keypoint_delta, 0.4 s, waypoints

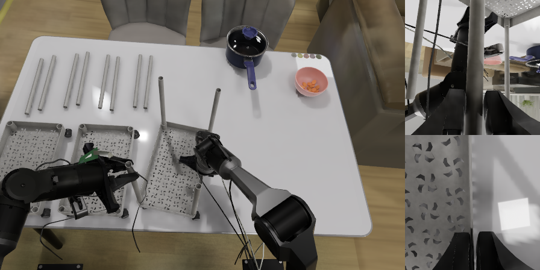R 72 861 344, 2 99 12, 98 0 -19, 2. L -115 623 243, 73 56 38, -47 1 88, 13. Camera 919, 7 88 48, 100 -8 0

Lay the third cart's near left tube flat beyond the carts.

R501503500508500493499500495 L489485536493504501478513523
